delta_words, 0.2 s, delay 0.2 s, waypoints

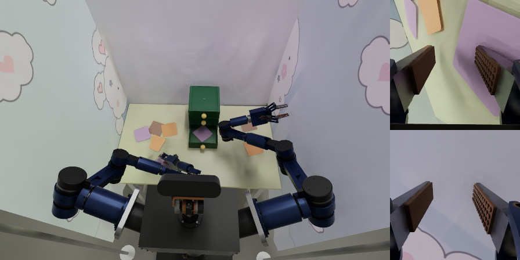R 457 939 694, 96 -27 9, 28 84 -46, 46. L -212 1248 564, -60 64 48, 50 77 -39, 45. Camera 1282, -1 85 52, 100 1 0

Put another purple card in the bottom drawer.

R left 1 down 1 away 1 tipaway 0 L left 15 near 20 ccw 2 open 1
